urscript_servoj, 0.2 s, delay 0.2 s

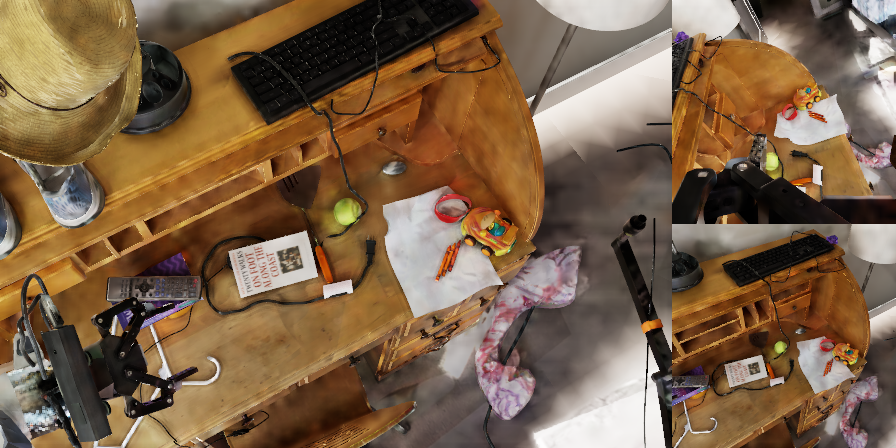R joints 11 15 10 -88 -61 67 -38, 560 -55 512, -15 -92 -37, -85 30 -42, 84. Camera 255 -60 1403, 30 -27 -91, -66 -75 0
servoj([0.1928, 0.2576, 0.1815, -1.5333, -1.0717, 1.1724, -0.6600])
rq_move(0)

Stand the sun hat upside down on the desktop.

servoj([0.2517, 0.3288, 0.1776, -1.5127, -1.3694, 1.1686, -0.9385])
